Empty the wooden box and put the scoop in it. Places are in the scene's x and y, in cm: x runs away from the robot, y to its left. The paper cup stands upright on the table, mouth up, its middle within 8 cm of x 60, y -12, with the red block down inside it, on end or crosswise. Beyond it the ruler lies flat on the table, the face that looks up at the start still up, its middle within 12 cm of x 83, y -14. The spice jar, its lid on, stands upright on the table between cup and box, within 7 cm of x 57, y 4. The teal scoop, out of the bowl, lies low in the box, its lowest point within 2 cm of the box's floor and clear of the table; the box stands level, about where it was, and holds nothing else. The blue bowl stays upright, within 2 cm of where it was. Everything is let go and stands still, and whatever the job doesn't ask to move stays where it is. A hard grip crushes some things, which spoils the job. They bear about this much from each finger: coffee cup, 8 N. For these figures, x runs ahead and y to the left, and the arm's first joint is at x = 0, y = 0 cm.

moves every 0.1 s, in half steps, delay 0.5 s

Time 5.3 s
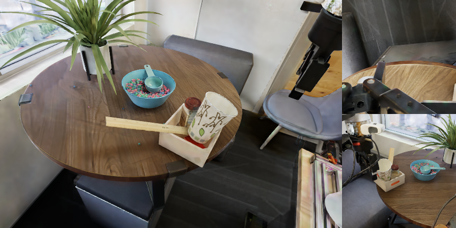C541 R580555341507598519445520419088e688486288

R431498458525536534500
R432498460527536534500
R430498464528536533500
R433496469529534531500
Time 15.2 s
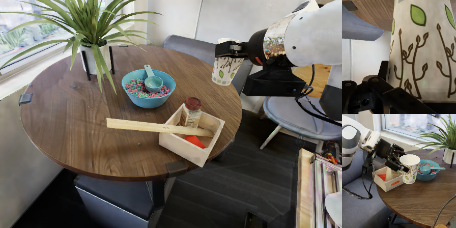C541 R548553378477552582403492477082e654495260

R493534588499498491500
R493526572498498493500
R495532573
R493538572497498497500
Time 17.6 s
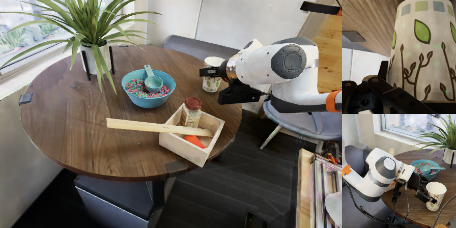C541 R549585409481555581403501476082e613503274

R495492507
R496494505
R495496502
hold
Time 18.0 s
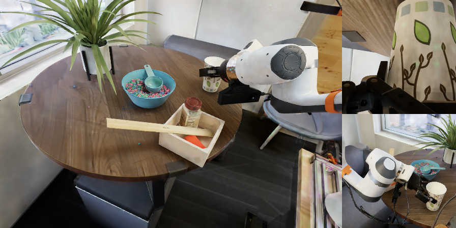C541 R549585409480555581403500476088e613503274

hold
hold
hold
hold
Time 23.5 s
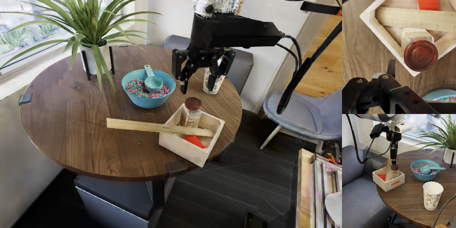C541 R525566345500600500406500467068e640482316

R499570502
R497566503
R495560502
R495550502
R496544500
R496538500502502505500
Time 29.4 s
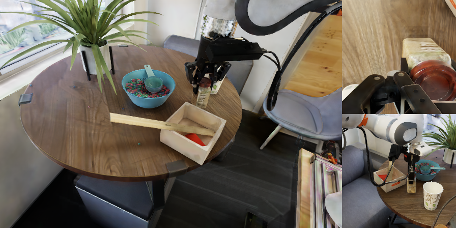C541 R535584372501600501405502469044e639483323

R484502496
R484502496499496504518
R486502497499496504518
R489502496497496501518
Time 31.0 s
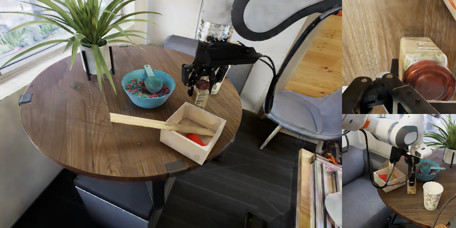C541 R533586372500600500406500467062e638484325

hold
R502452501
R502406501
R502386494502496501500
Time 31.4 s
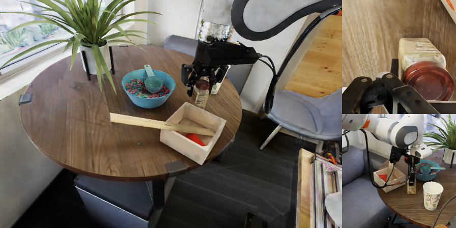C541 R533586372499600500405499467062e638484324

R505384487504492501500
R503414475508478507500
R502444467510468513500
R502472462511460515500
R500490461514456519500
R500502461516456519500
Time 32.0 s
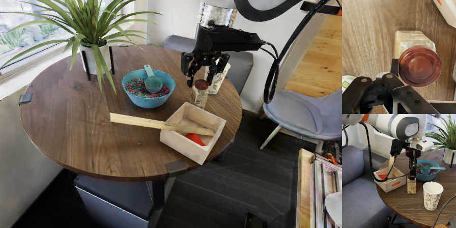C541 R531573372498600500406498466062e639483322

R501506460517456522500
R503504460517456522488
R505502461519454523488
R506502464519454523491
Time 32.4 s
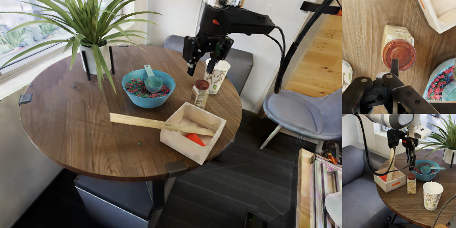C541 R528566367489599501415492448062e643481316

R506500464518456524500
R505500465516456524500
R505500465516456524500
R505500465518456524500
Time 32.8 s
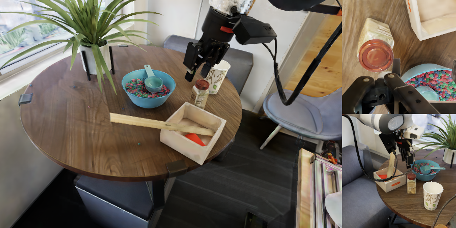C541 R525566360478597503431486429049e647480310

R503500465518456524500
R503500465518456524500
R501498464516454524500
R501498466516454524500
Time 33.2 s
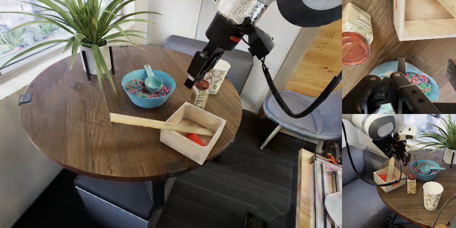C541 R522567354465594502452484414049e651479305

R501498466516456524500
R499502465516456524500
R497504464516456524500
R493506463516456524500
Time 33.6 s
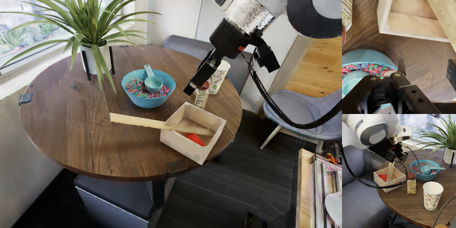C541 R520567348454589498476485404049e654479303

R490510466516458524500
R492510477512468518500
R491516486511480511500
R490518492508490507500
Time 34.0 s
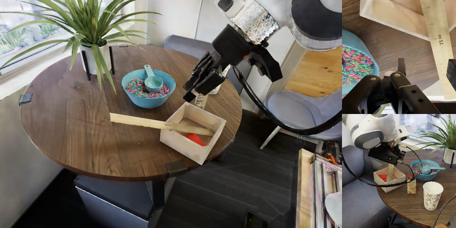C541 R517567341445583490502490401049e655479304

R488520491507494505500
R488518491505496504500
R490516494503496503500
R489514496
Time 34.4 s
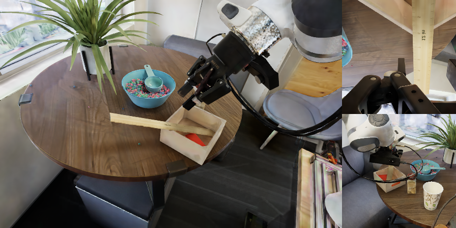C541 R515568336439578484521496402049e655479305

R486512497503498503500
R486510499
R487506501
R490502505
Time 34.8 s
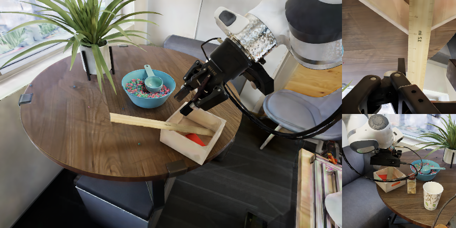C541 R513570334439577482525498403049e654479306

R493500506
R493498506
R496500505
R497500503
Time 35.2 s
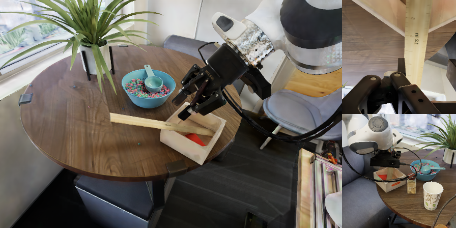C541 R512572332439577482526498404049e652479307

hold
hold
hold
hold
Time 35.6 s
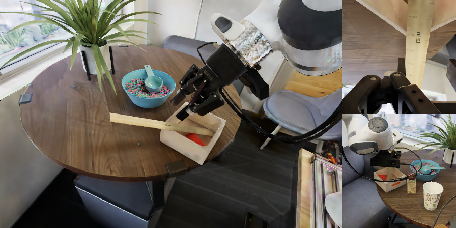C541 R512572333438577483526499403049e652479307

hold
R486518497
R474532494
R466542493501498498500
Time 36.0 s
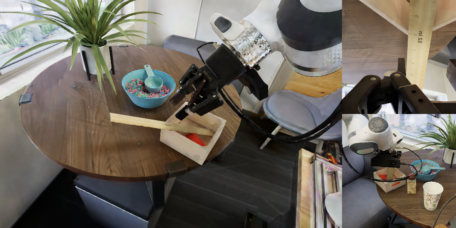C541 R511572333438577483526499403049e651479308

R465540495
R467534496
R472526495
R476520495
R480516492
R481514493
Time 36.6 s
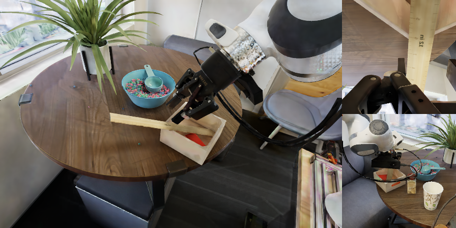C541 R508576332438577483526500404049e647480309

R484514492
R484514492
R486512492
R488506493
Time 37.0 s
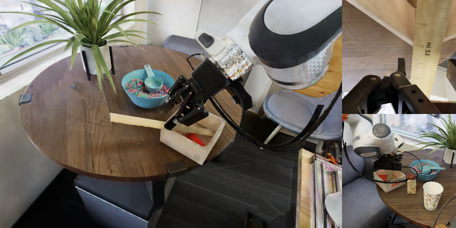C541 R505581332439577483527500404049e642481311

R491502494
R494498493
R496496494
R498496495500500500460
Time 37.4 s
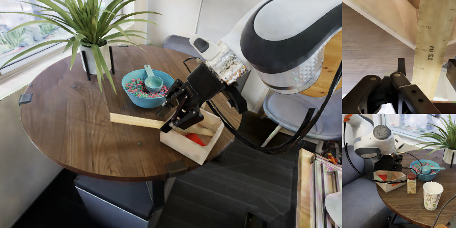C541 R503583332439577483527500404049e639482312

R498496495500500500460
R500498496500500500460
R501500498500502500464
R502500501500502500474
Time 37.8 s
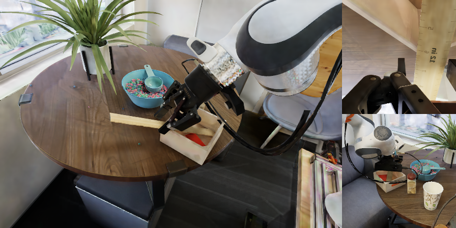C541 R502583332439577483527499404049e638482313

R503500503500502500474
R503502503498502499474
hold
hold
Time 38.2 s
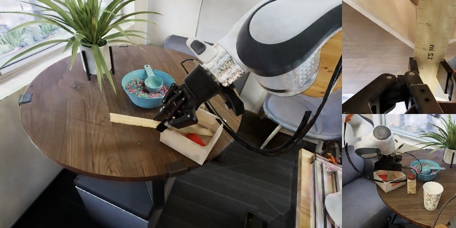C541 R502583331439577483527500404026e638482313

hold
hold
hold
hold
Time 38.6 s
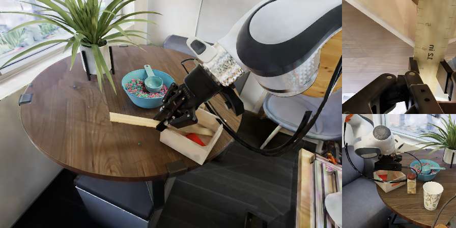C541 R502583331438577483527500404026e638482313

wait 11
R485462494
R468422489
R468402489508500484490
R474392494515500472490
R490404515518504464490
R500418539518510460490
R506440571512524470490
R506460595507534481490
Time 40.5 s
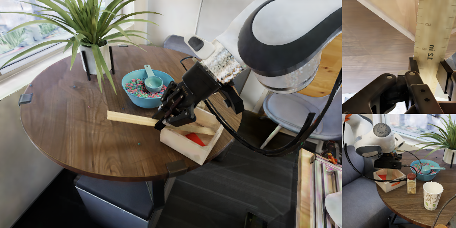C541 R499578330441579483526499403026e639482313

R503476589504532491490
R505486590503532493490
R505488592502532494490
R502488589504532495490
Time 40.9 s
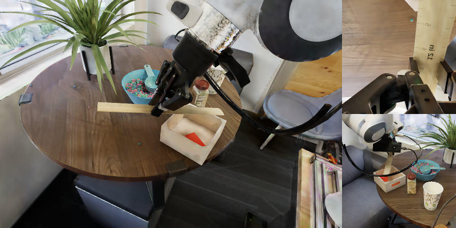C541 R500567331456590491523502403026e640481313

R502486593504534495490
R503486596502536494490
R502486593502534494490
R501486595502534494490
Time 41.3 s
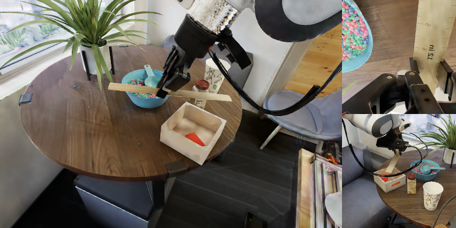C541 R503566345460592500505502400026e640482314

R500486599502534494490
R499486594504532495490
R498488598504534495490
R495488599504536495490
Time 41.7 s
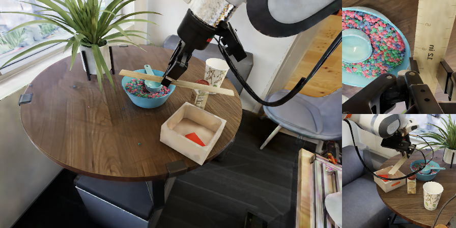C541 R505566358463593507487502401026e640482316

R494490597502534494490
R489492599501532496490
R485494604503532497490
R483494603503532497490
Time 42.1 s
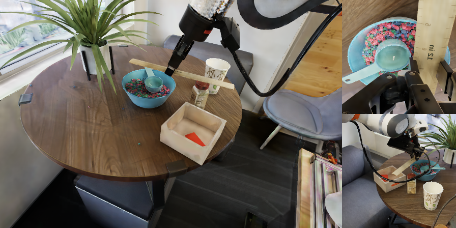C541 R508566372468594513469503405026e638483319

R478498605503530497490
R473498606503528497490
R471500607503528497490
R468502608505528498490
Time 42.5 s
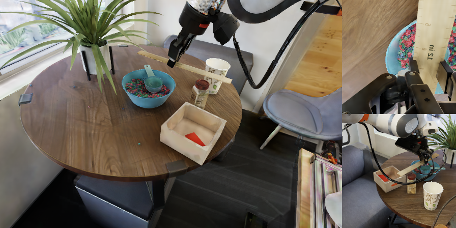C541 R510566385472594518453503412026e634485323

R464504608505528498490
R461504609505528498490
R465500583505520498490
R465502583505520498490
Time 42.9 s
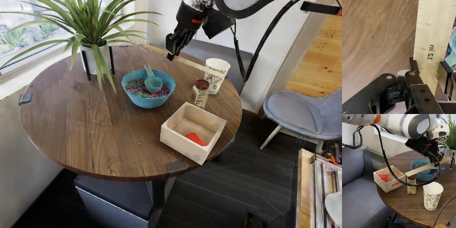C541 R509568399476595522440503420026e628488328

R465506587505522498490
R466508592505524498490
R468526593505522498490
R468544586507520498490
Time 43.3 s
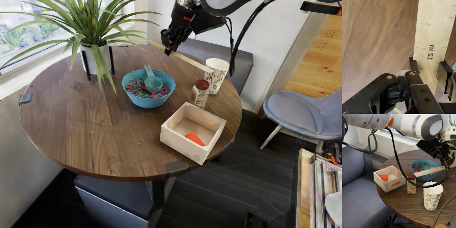C541 R507570413480595525429503430026e621494334

R470542570507514498490
R473554552507508498490
R476558540507504498490
R479560532508500501490
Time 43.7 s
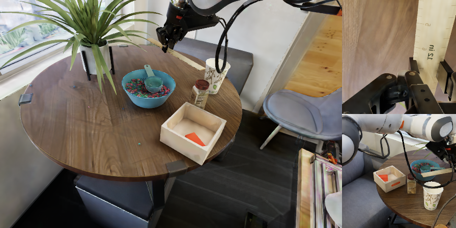C541 R505574424483595526421503438026e615500340

R479538526508500501490
R482532523508498501490
R484524519508498501490
R484522519510498502490
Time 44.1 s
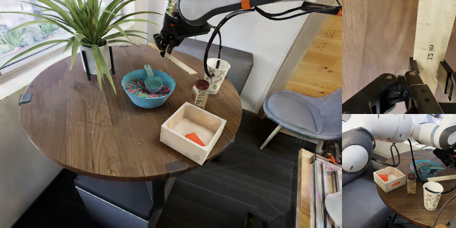C541 R504584431486596526417504444026e610507344

R484520518510498502490
R487518516510498502490
R488514515508498501490
R490512513508498501490
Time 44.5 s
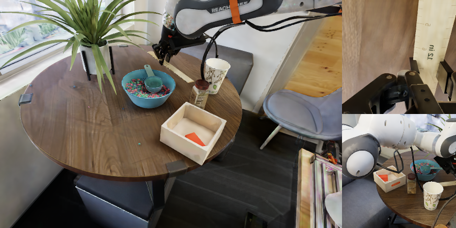C541 R503593433487596526417504444026e608511346

R491510512508498501490
R491508512508498501490
R491508512508498501490
R492502510508498501490
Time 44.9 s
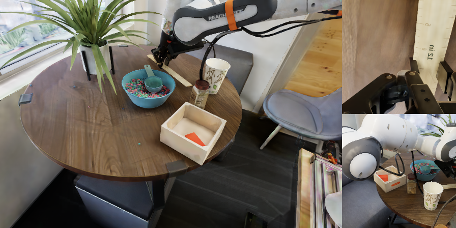C541 R502597434486596526417504444026e607513347

R492502510508498501490
R492502510508498501519
R492502510508498501519
R493502508509498499519
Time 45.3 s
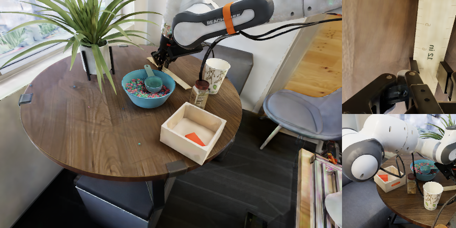C541 R502599434486595526417504444026e606514348

R493502508509498499511
R493500506506498500500
R495500502
hold
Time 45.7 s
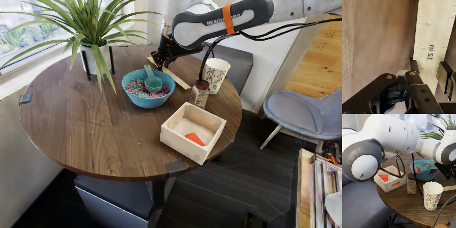C541 R502599434486595527417503444033e606514348

hold
hold
hold
hold
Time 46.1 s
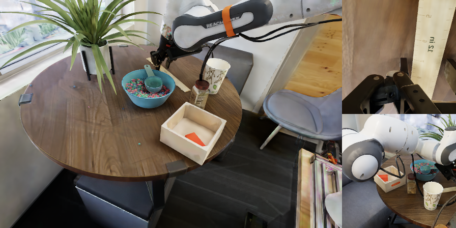C541 R501599435485595529418505443045e606514348

hold
hold
hold
hold
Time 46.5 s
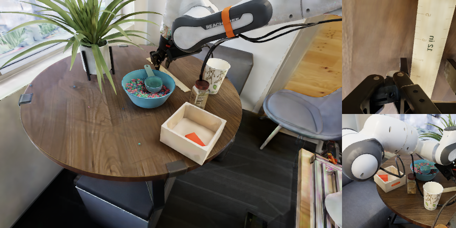C541 R501599435485594530418505443045e606513347

hold
R506458485
R511416472
R516378453
R523350436
R531344422
R536350413
R543376403496502494500
R548400394492502493500
R552434389490502492500
R554458390487504490500
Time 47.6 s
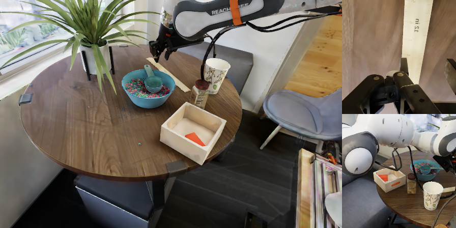C541 R500583430483594531418504443045e609507343

R551474398487504490500
R552484396486502492500
R551488393485502494500
R553490388483502493500
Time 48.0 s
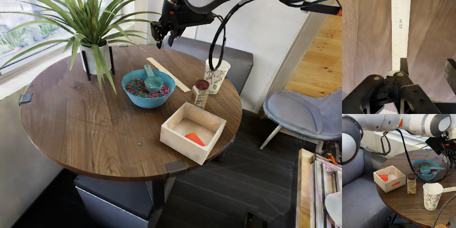C541 R503566417485594529417504444045e615498336

R554488384483502493500
R553488381483502493500
R553486381483502495500
R554488379483504495500
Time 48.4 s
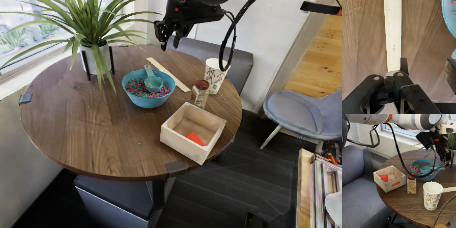C541 R507565405489596525416505445045e620493330

R555486382483504495500
R555486382483504495500
R553486383483502495500
R553486383483502493500
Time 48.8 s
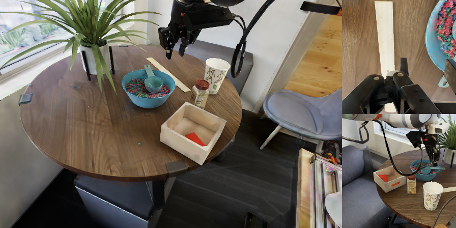C541 R512566391492598520416504446045e626489326

R553486383483502493500
R550488384483502493500
R548490384483502495500
R546492389484502496500
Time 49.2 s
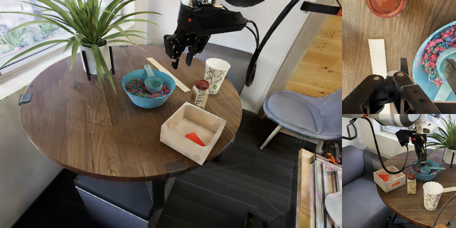C541 R518567376494599514415502448045e631485321

R540500389487502495500
R532506392487502495500
R525510398489502496500
R521502425491502496500
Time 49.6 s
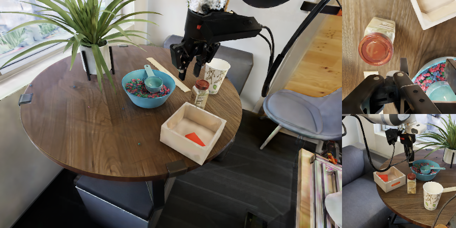C541 R522567362497600507414501449045e636483318

R513504439494500500500
R508502447
R503504449
R499502452
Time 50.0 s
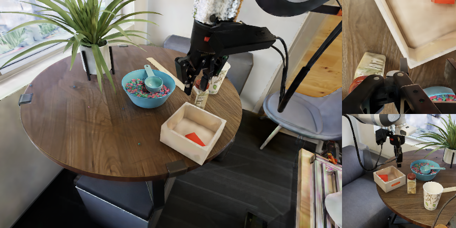C541 R525570348500600503413501450045e640482315

R498500456
R498498461
R497496464
R496496466
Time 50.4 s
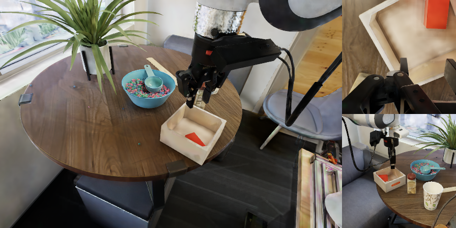C541 R526574341501600502413502451045e640482314

R496496466
R496496466
R498492473
R498490478
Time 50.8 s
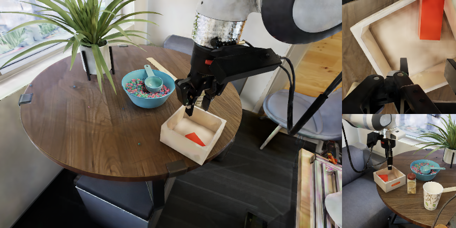C541 R526576338501600502413502451045e640482313

R497488481
R498486482
R498486482
R500486485
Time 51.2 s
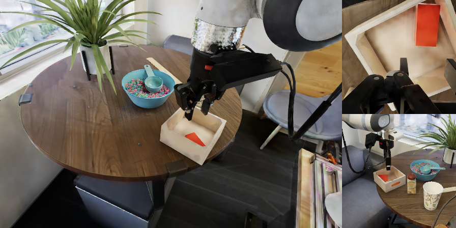C541 R526577335501600502413502451045e640482313

R499488491
R501492496
R504496501
R503500503
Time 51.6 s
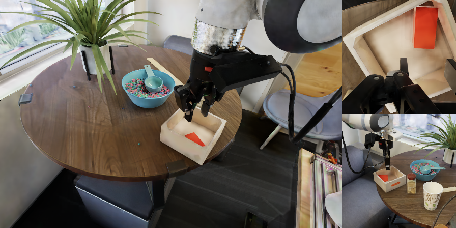C541 R526577334501600501413501451045e640481313

R503502503
R504502501
R503502499
hold
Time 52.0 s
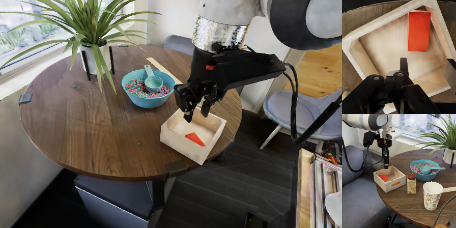C541 R525575333499600500413499450045e641481312

hold
hold
hold
R502530501
